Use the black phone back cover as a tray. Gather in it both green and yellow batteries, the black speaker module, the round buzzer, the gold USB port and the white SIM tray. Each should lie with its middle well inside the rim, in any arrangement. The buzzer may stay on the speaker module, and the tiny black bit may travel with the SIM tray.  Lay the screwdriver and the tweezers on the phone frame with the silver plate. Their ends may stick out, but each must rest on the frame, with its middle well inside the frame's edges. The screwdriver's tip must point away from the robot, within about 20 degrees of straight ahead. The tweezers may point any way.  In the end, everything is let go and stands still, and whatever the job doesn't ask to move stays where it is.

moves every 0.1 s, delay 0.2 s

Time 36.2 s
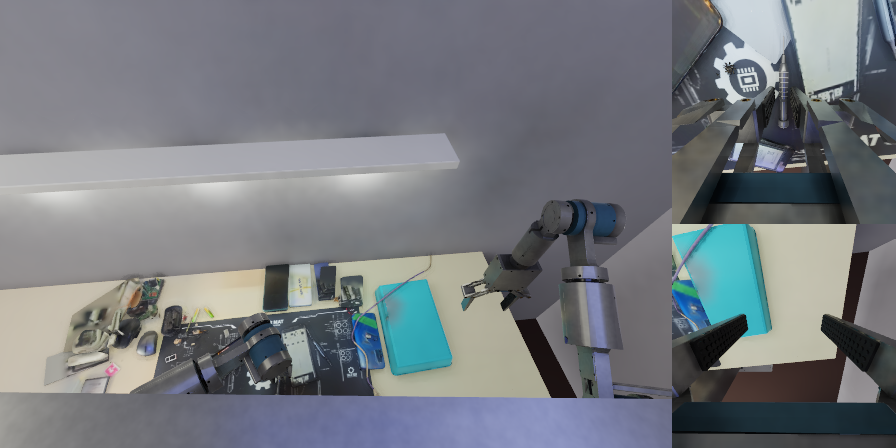C551 R596696338501600500600499500093e601634269 L463740308500600499600500498021e407641255 E500550

L500500500500500500492
L500500500500500500494
L500501500500500500495
L500501500500500500495
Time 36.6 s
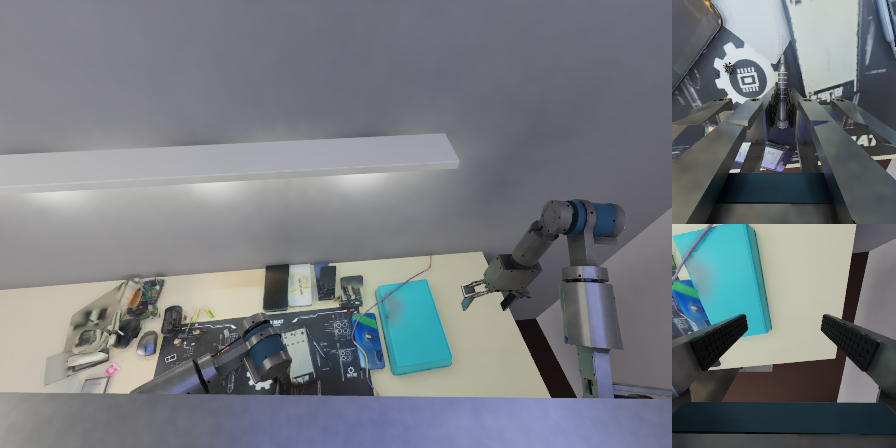C551 R596696338501600500600499500093e601634269 L463740308500600499600500498011e407641255 E500550

L500488500500500500505
L500476500
L503480506
L506486511
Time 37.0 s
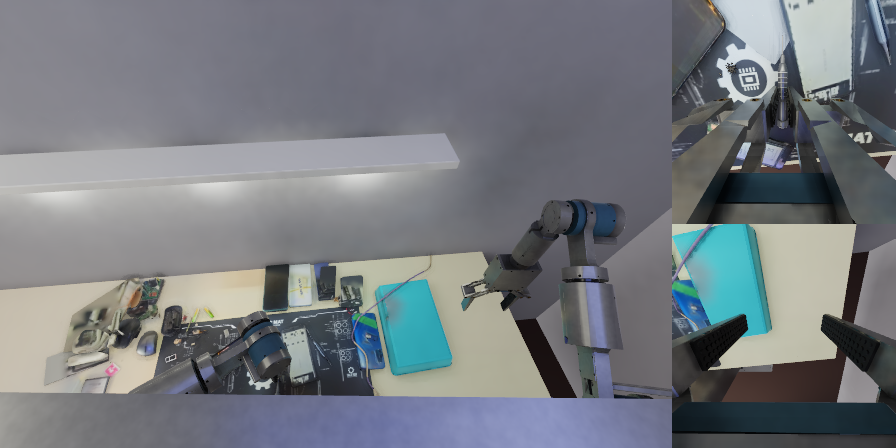C551 R596696338501600500600499500093e601634269 L463738308501600499600499498011e407641255 E500550

L504493508
L501499502
hold
hold
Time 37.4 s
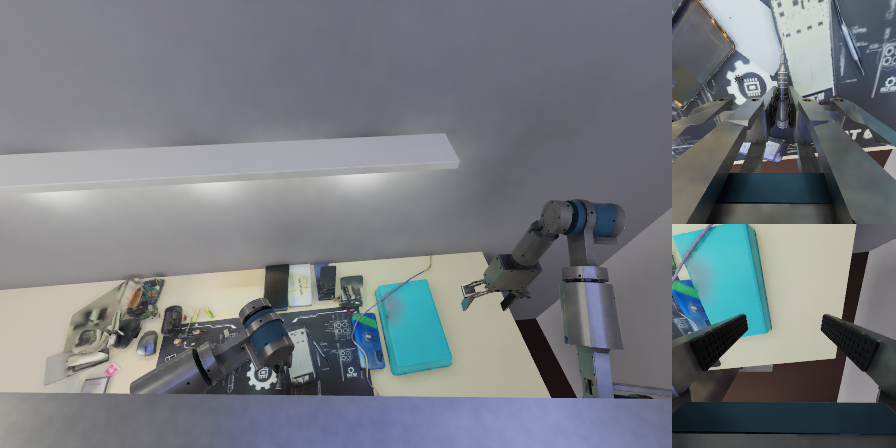C551 R596696338501600500600499500093e601634269 L465731311501600500600499498011e409640259 E500550

L506501508500498500500e503497511
L516500526500493500500e510489533
L520497540500489501500e514481548
L516495536501491501500e512482540
L507496517501497500500e504492517
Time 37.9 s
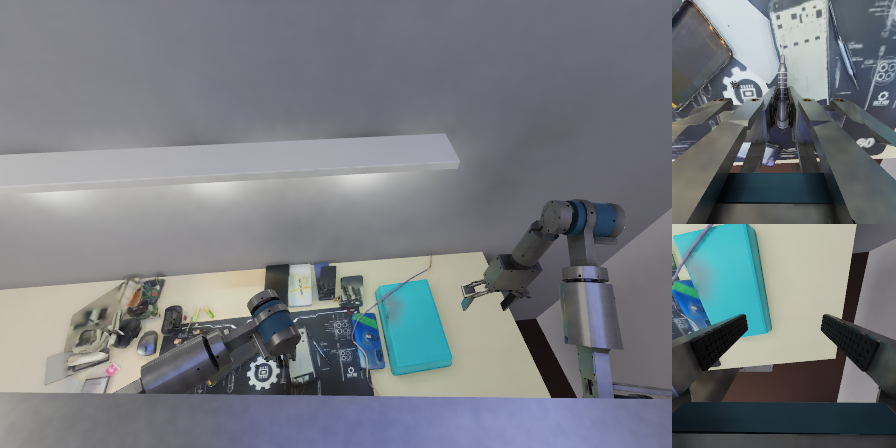C551 R596696338501600500600499500093e601634269 L468732317499600499600501506011e410638265 E500550

L502499504
hold
hold
hold
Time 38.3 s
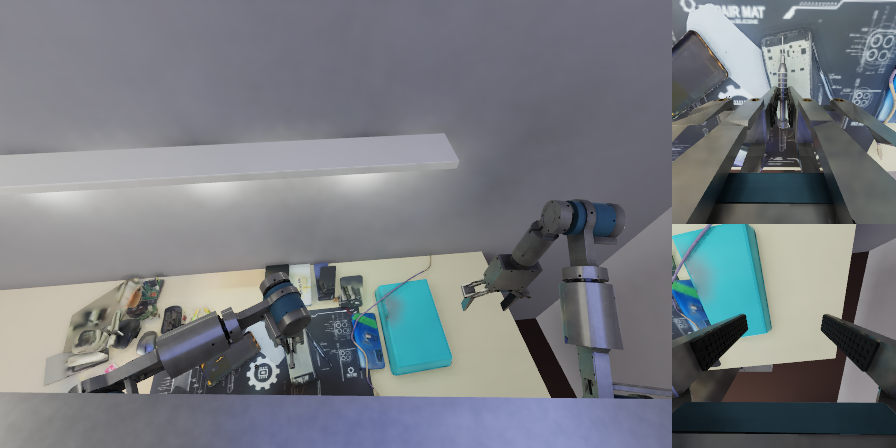C551 R596696338501600500600499500093e601634269 L471730324499600500599501511011e413634274 E500550

L500505500
L501509500
L501511500
L501511500
L500509500
L500507500
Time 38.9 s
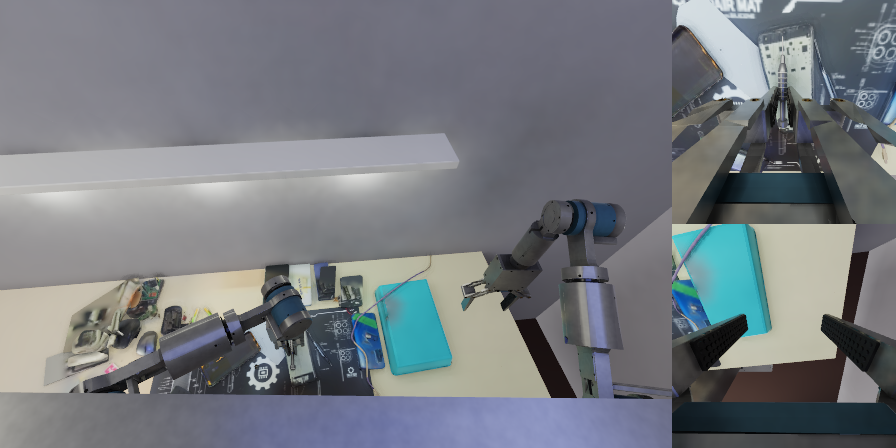C551 R596696338501600500600499500093e601634269 L471734324499600499599501511011e414634274 E500550

L500506500
L500505500
L500504500
L500503500
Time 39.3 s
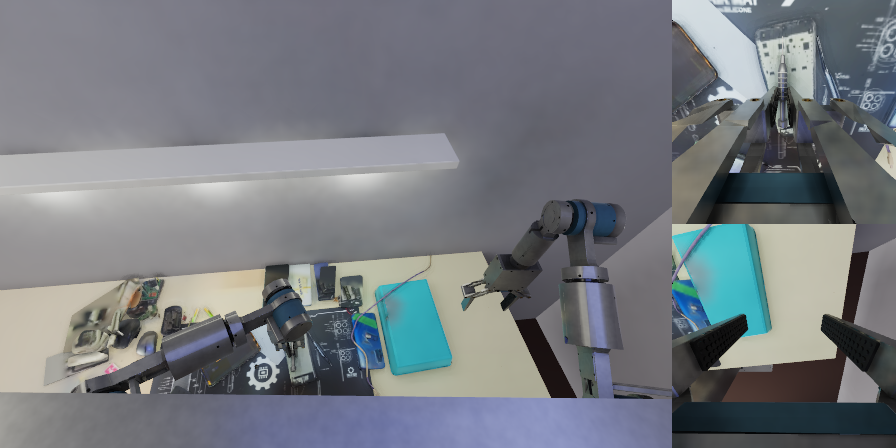C551 R596696338501600500600499500093e601634269 L472736324499600499599501511011e414634274 E500550

L500502500500500500514
L500501501500500500513
L500500501500500500510
hold
